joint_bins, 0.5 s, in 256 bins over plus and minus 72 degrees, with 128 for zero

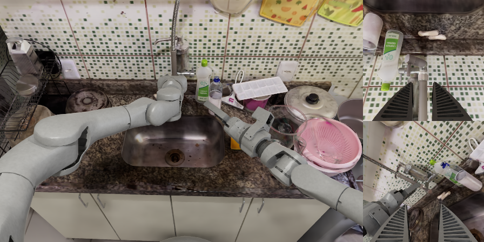R joints -42 -62 -64 -104 118 10 5, 642 -96 261, 79 56 -24, 12 -53 -84, 68. L joints 0 16 101 -60 78 4 -45, 825 50 244, 87 2 -48, -3 100 0, 43. Camera -15 -29 1030, 62 4 -79, 3 -100 -3

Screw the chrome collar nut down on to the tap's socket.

128 128 128 128 128 128 128 148 131 116 128 154 128 126 141 94
